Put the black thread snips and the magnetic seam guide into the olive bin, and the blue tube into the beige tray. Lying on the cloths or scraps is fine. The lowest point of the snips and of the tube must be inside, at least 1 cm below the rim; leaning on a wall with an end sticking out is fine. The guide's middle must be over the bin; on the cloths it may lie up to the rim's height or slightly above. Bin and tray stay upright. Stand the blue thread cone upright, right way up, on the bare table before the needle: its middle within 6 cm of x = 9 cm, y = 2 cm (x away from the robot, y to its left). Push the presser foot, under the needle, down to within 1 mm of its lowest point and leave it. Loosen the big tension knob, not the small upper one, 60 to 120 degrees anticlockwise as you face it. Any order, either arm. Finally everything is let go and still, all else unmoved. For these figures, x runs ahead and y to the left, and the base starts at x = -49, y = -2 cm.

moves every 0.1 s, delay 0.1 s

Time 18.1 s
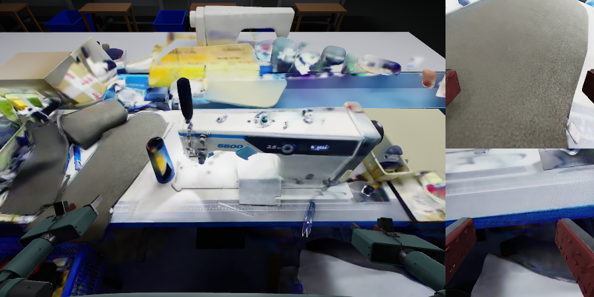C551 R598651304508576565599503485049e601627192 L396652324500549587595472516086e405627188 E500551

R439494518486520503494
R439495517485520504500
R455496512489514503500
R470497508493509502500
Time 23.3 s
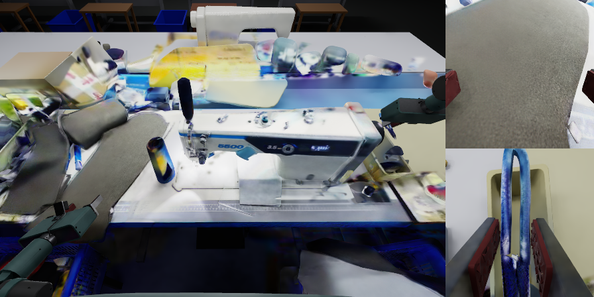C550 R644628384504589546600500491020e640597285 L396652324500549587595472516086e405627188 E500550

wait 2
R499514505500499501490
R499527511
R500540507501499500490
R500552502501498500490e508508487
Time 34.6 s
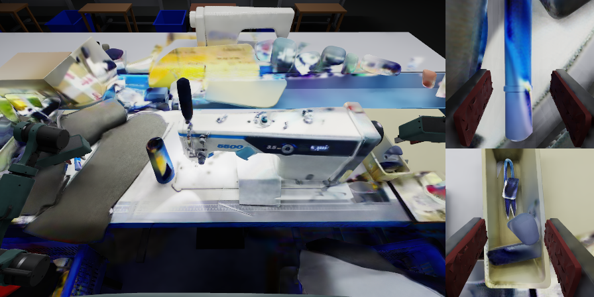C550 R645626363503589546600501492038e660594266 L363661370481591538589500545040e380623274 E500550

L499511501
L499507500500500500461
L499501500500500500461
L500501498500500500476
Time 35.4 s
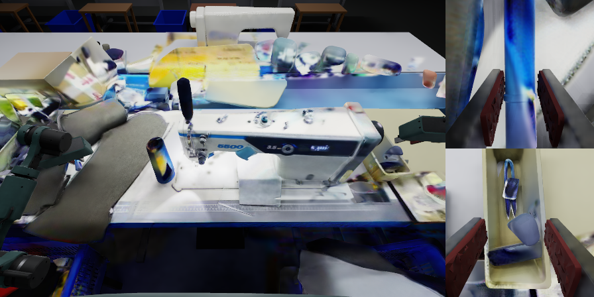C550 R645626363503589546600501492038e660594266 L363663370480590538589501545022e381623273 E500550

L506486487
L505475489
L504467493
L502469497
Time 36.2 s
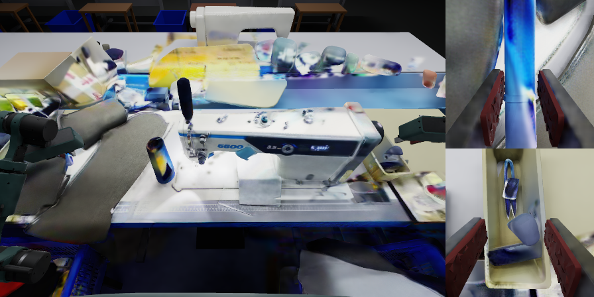C550 R645626363503589546600501492038e660594266 L365648365480591538589500546022e380622275 E500550

hold
L487497499500503500490
L474495499500506500490
L456491498500510500490
L446489497500513499490
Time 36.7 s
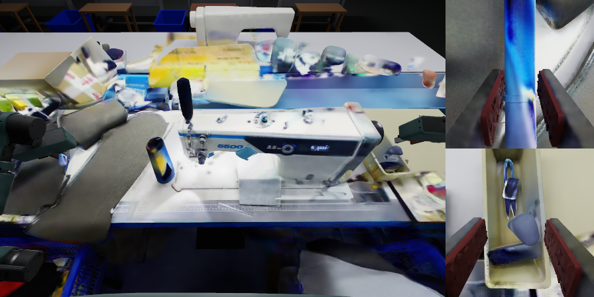C550 R645626363503589546600501492038e660594266 L358647365484591539593500538022e375620274 E500550

L440487497501514499490
L439487497501514500490
L438487497500514500490
L439486497500514500490
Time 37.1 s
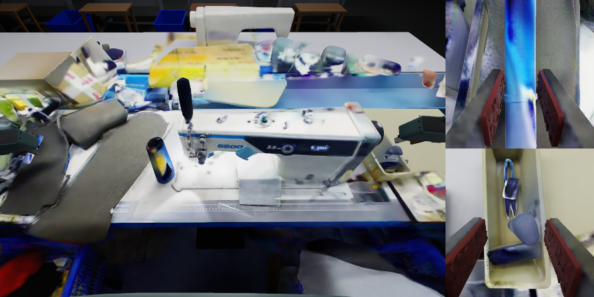C550 R645626363503589546600501492038e660594266 L333642363493591541599500516022e358611272 E500550

L444495498501513500490
L449506498501512500490
L472521498500506500490
L492531500
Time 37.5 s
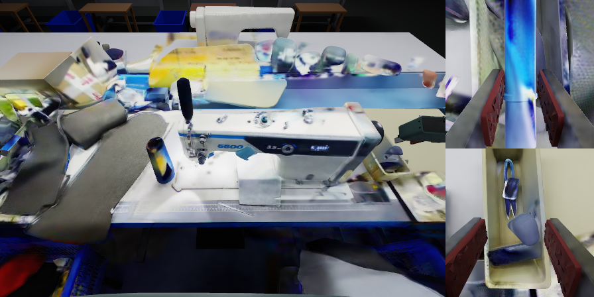C550 R645626363503589546600501492038e660594266 L311642363500591542600501498022e346600271 E500550

L501529501
L501523500
L500512500500500499514
L500503499500500499513
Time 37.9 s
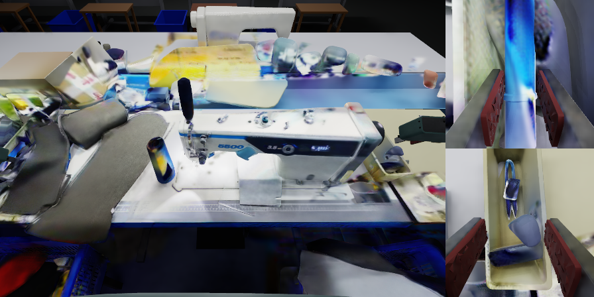C550 R645626363503589546600500492038e660594266 L310653363501591543600500498024e347602271 E500550

L500500500500500500508
hold
hold
hold
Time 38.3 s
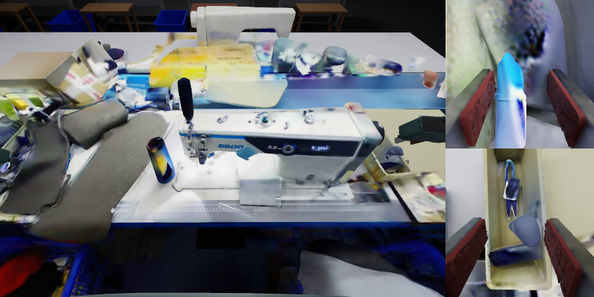C550 R645626363503589546600501492038e660594266 L311654363502591542600499497035e347602271 E500550

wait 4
L500486499
L500472499
L508457500501499501508
L518448498502499500508
L539463494504499500500
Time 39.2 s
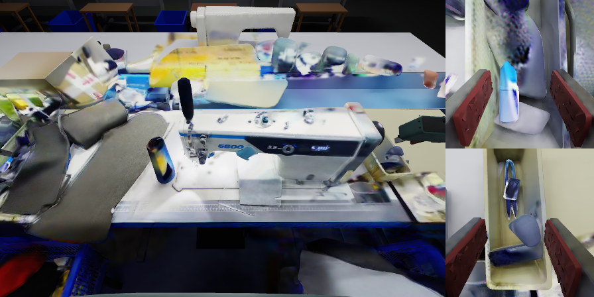C550 R645626363503589546600501492038e660594266 L314640362501590543600500498041e347601270 E500550

L556480492505498501500
L564493489504498500500
L563492490505498500500
L563493490505498500500
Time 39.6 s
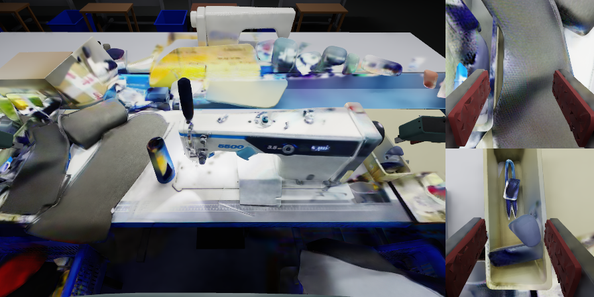C550 R645626363503589546600501492038e660594266 L336629359499586550600500502043e353611267 E500550

L564494489505498501500
L564495488506499501500
L563496488506499501500
L564498487507502504500
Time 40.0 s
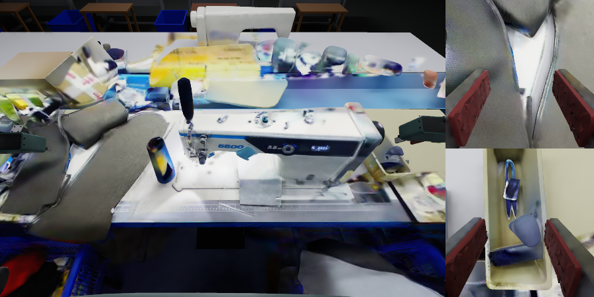C550 R645626363503589546600501492038e660594266 L364626355496582557600501505043e365621263 E500550

L564499487508505506500
L564502485508506507500
L563503485509506507500
L564504484509506507500
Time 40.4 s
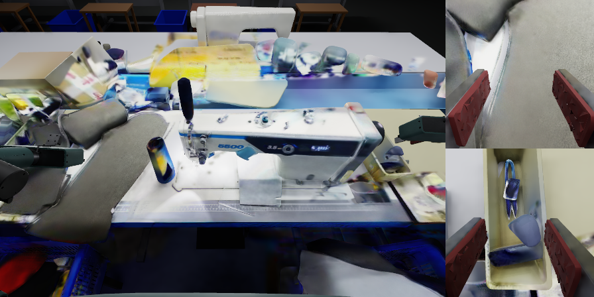C550 R645626363503589546600501492038e660594266 L391626349493574567599510499043e376630258 E500550

L564504484508506507500
L563503484508506507500
L562502484509505507500
L563504485509505507500
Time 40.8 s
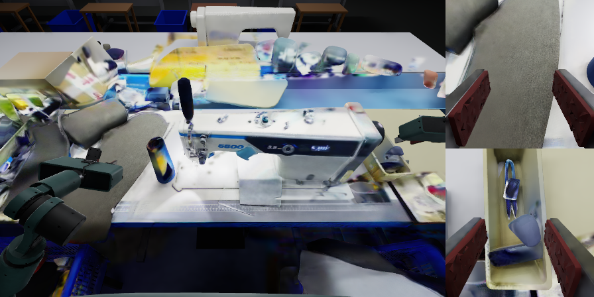C550 R645626363503589546600501492038e660594266 L418627342492563577597522493043e389636252 E500550

L564505487509506507500e544510473
L565506491513507511500e538508467
L565508494517507513500
L563508498521508517500
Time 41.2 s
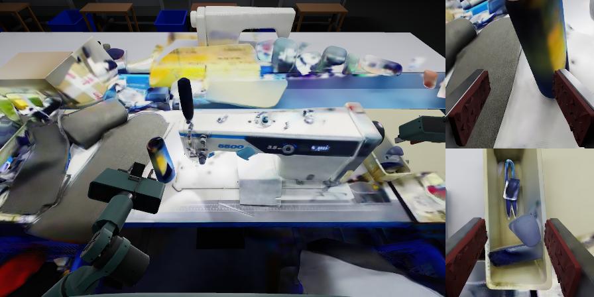C550 R645626363503589546600501492038e660594266 L446629337492547588592537489043e404639242 E500550

L564508501523509519500e519501483
L562510502522509518500e521500492
L559510503521508517500
L543507503516506513500
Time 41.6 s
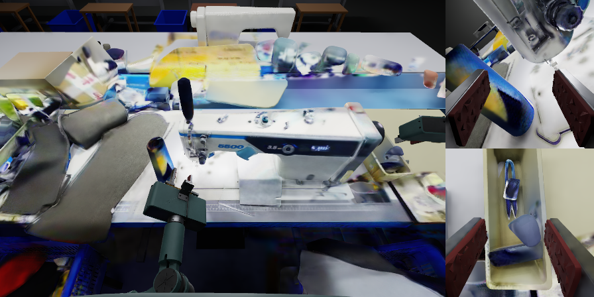C550 R645626363503589546600501492038e660594266 L473634337496514599578562494043e410640237 E500550

L528502503511504509500e517498499
L513500502505502504500e512499491
L504499500
hold
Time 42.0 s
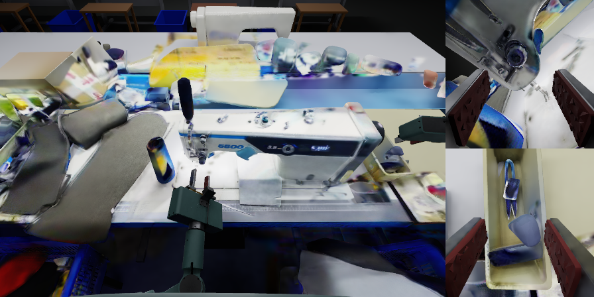C550 R645626363503589546600501492038e660594266 L484635338501500600571571499043e416639239 E500550

hold
L500497509
L501495519
L502495521e514498498
L501496519e516498492
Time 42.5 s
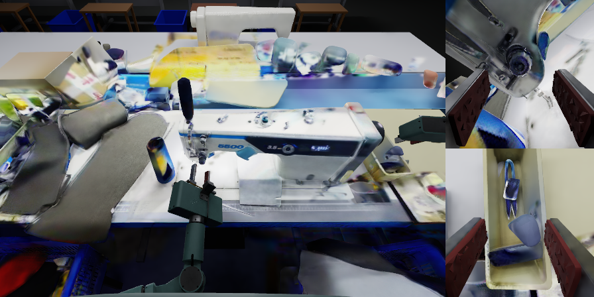C550 R645626363503589546600501492038e660594266 L484633343501500600571571499043e417638241 E500550

L501499515
L500500514
L500500508501500500468e507499498
L500500502501500500468e506499494
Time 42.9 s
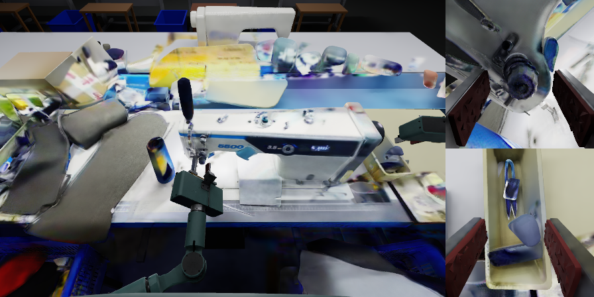C550 R645626363503589546600501492038e660594266 L484633349501500600571571500036e421638240 E500550

L500501500500500500481
L500500500500500500489
L500500500500499500488
L500500500500499500488
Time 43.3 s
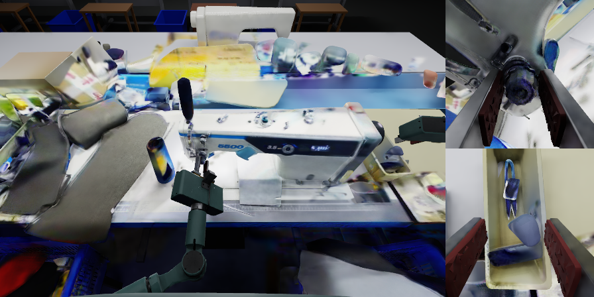C550 R645626363503589546600501492038e660594266 L484633350501500600571571500023e422637239 E500550

hold
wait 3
L500500500500500491490
L500500500500500481490
L500500500500500470490
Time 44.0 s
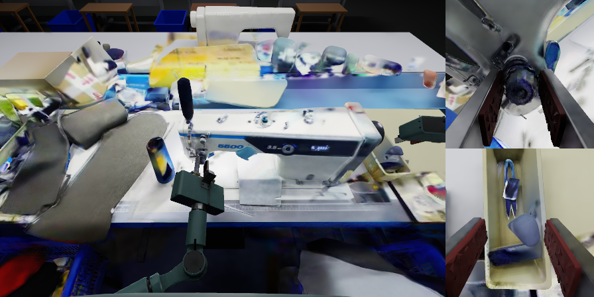C550 R645626363503589546600501492038e660594266 L484633350500500600578563500023e423637239 E500550

L500500500500501462490e506499489
L500500500500501459490e507499488
L500501500500500457490
L500501500500500457490
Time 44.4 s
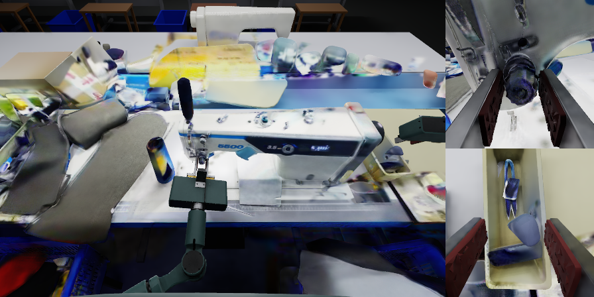C550 R645626363503589546600501492038e660594266 L484633350501500600600509499023e424637236 E500550

L500500500501500458490
L500500500500500460490e505499494
L500500500500500462490e506499493
L500501500500500472490
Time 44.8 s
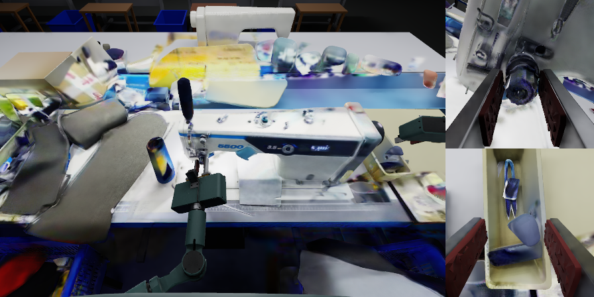C550 R645626363503589546600501492038e660594266 L484633350501500600585447499023e425637235 E500550

L500500500500500482490
L500500500500500491514
L501501500500500499513
L501500500500500500505
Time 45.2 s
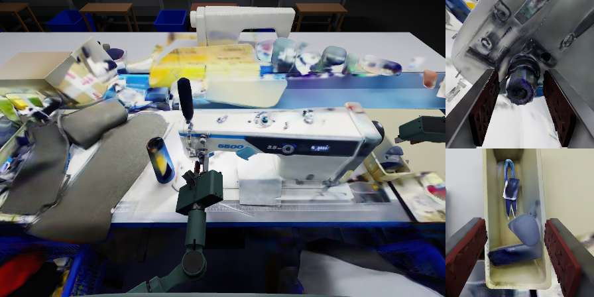C550 R645626363503589546600501492038e660594266 L484633350500500600571429500033e425637234 E500550

hold
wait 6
L500501487
L499502473
L496514478496502513500
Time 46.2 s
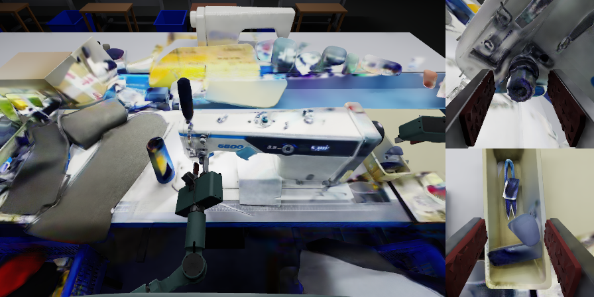C550 R645626363503589546600501492038e660594266 L484633346500500600570429500036e425637232 E500550

L492524489492503525500e497500474
L490530498490503529500e502498478
L490532503490504531500
L488531517490504530500
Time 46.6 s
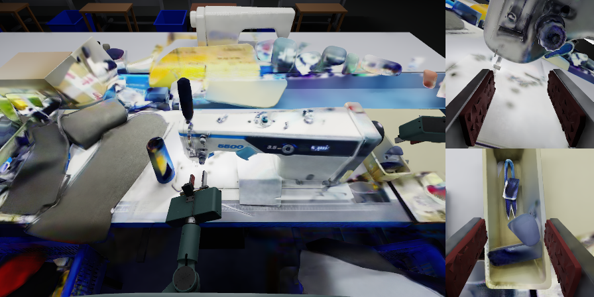C550 R645626363503589546600501492038e660594266 L481643342503511599592461502036e424637224 E500550

L488531528491503529500
L491522526494502520500
L494514521496502513500
L498506511498501506500
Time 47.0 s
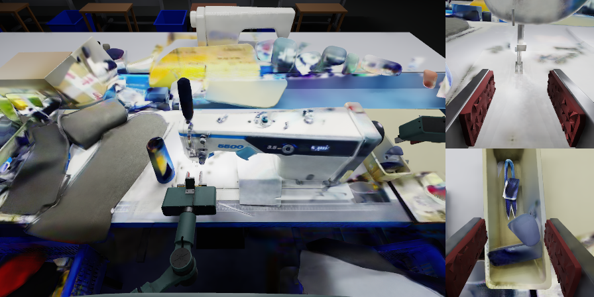C550 R645626363503589546600501492038e660594266 L476654352501523597600497500036e426637228 E500550

L500500503
hold
hold
hold
L501503508500500500465
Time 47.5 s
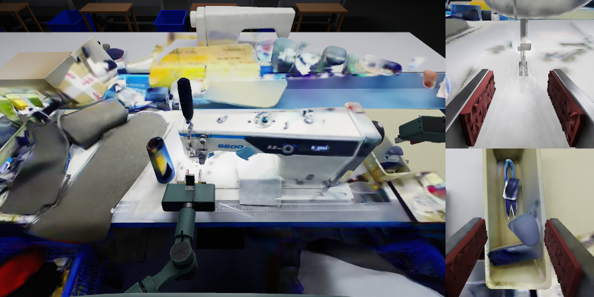C550 R645626363503589546600501492038e660594266 L475655354500524597600500500036e426637231 E500550

L501506517501500500465
L501504520501500500480
L502503519
L501502515
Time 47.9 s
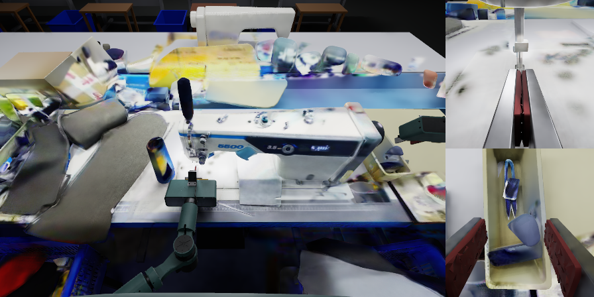C550 R645626363503589546600501492038e660594266 L477657360501524597600500499000e427636236 E500550

L500503512
L500505507
L500506502
L500507500
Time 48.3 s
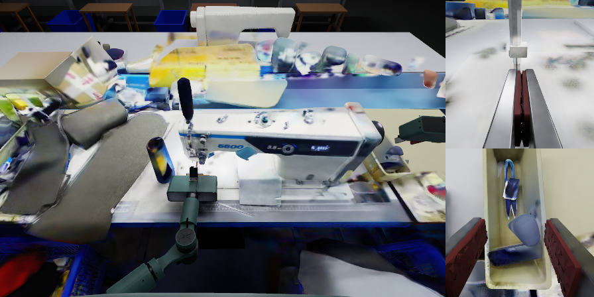C550 R645626363503589546600501492038e660594266 L477659364501523597600500499000e427636240 E500550

L500507500
L500504500
L500502500
hold
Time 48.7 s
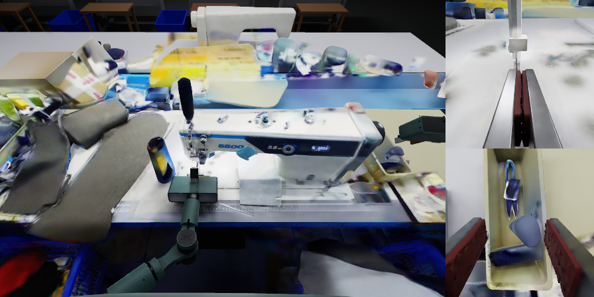C550 R645626363503589546600501492038e660594266 L477660364501522597600500499000e427636241 E500550

hold
L500502500
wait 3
L500495493
L500488487
L497486472500501500540
L494486460501502500540
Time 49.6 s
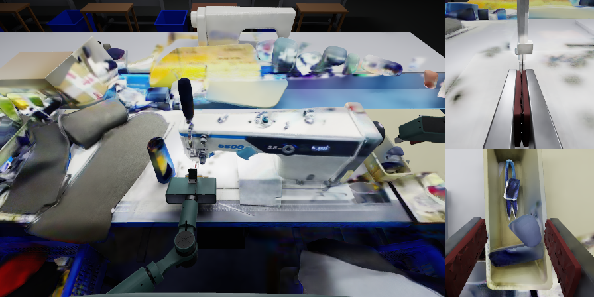C550 R645626363503589546600501492038e660594266 L476657360500523597600500499006e425636236 E500550

L480486455501507499540
L467484452501512499540
L455480464501516499538
L448478476501520500522
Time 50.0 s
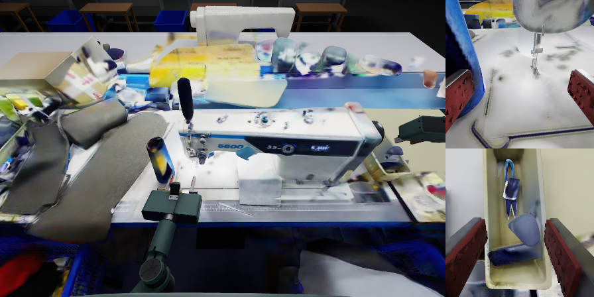C550 R645626363503589546600501492038e660594266 L464648340518521596598499482082e403637218 E500550

L449476492502520500505
L449477504502519500500
L462482506502514500500
L476488504501509501500
